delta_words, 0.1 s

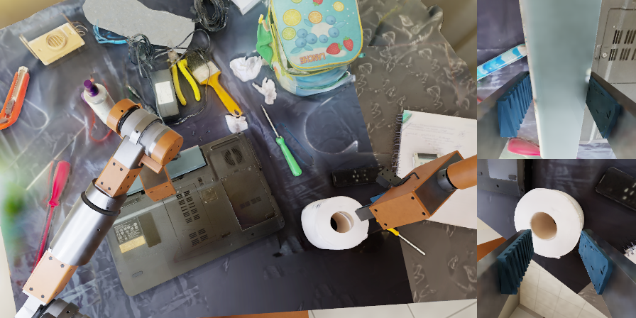R 304 639 97, -32 94 -12, 78 33 53, 42. L -122 717 184, 0 100 0, 39 0 -92, 45. Camera 800, 7 96 28, 100 -7 0

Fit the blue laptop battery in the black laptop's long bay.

R right 49 down 12 near 7 tipaway 5 ccw 9 tipright 9 close 1 L right 0 close 20
